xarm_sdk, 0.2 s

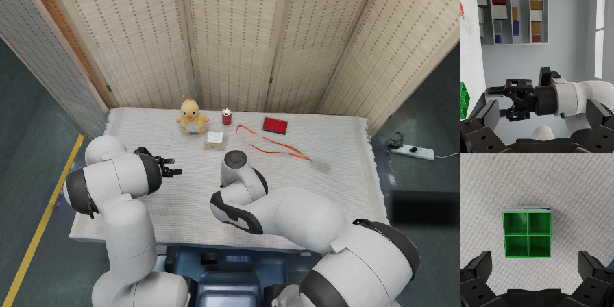R 369 23 154, 2 2 -100, -82 -57 -3, 85. L 443 249 238, 5 -98 18, -1 17 98, 85. Camera 3 10 1147, 49 3 -87, 7 -100 1
right.set_servo_cartesian([369.3, 23.4, 153.7, -178.4, 0.5, -55.0])
right.set_gripper_position(848)
left.set_servo_cartesian([443.0, 249.1, 237.8, 79.9, 0.0, 3.0])
left.set_gripper_position(848)

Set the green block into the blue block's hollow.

finish()
